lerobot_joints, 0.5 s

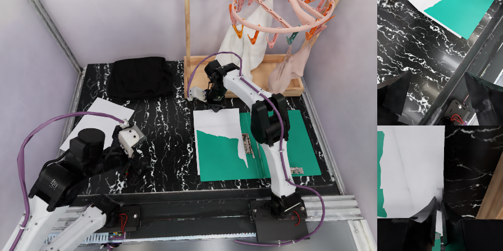R joints 23 135 117 -65 -13 -67, 433 -113 53, 2 25 -97, 100 1 2, 8. L joints -32 38 56 -55 19 13, 143 163 255, 47 -67 -57, -82 -58 1, 91. Camera -104 20 899, 48 -1 -88, -4 -100 -1
{"right_j1.pos": 23.4, "right_j2.pos": 135.2, "right_j3.pos": 116.8, "right_j4.pos": -65.1, "right_j5.pos": -12.9, "right_j6.pos": -66.9, "right_grip.pos": 9, "left_j1.pos": -32.4, "left_j2.pos": 38.2, "left_j3.pos": 55.8, "left_j4.pos": -54.7, "left_j5.pos": 18.8, "left_j6.pos": 12.9, "left_grip.pos": 99}

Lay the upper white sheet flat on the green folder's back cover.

{"right_j1.pos": 23.1, "right_j2.pos": 137.9, "right_j3.pos": 114.5, "right_j4.pos": -62.5, "right_j5.pos": -13.8, "right_j6.pos": -67.7, "right_grip.pos": 0, "left_j1.pos": -32.4, "left_j2.pos": 38.2, "left_j3.pos": 55.8, "left_j4.pos": -54.7, "left_j5.pos": 18.8, "left_j6.pos": 12.9, "left_grip.pos": 100}
